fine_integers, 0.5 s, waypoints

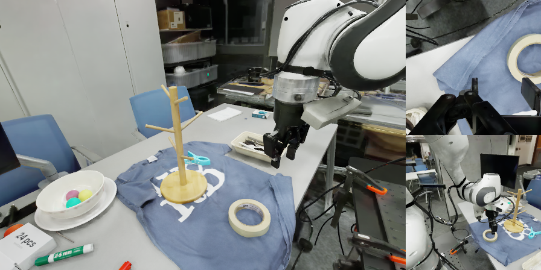R 387 21 175, 0 -5 -100, 48 88 -4, 56. Camera 344 491 470, 46 -77 -45, -87 -50 -4
38724,2118,17456,7679,30287,-726,5646

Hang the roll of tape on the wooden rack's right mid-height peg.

42104,6329,9690,8579,30189,-46,5622
